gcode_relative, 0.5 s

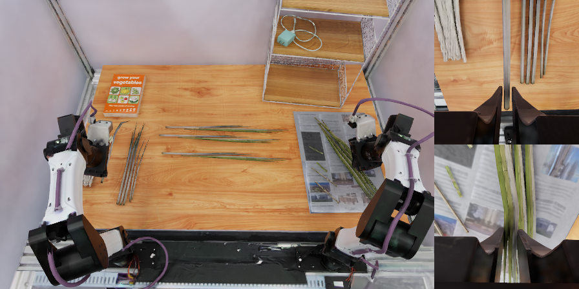R 279 -414 83, 46 11 -88, 32 -95 5, 14. L 220 377 120, 36 1 -93, -8 -100 -4, 6. Camera -168 8 960, 50 2 -86, 2 -100 -2

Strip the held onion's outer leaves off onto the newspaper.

T1 G91 G1 X-14.2 Y-3.9 Z-29.6 A1.8 B3.3 C-0.1 S10.6
T2 G91 G1 X-15.8 Y-7.1 Z-48.5 A-0.8 B2.2 C0.3 S3.6
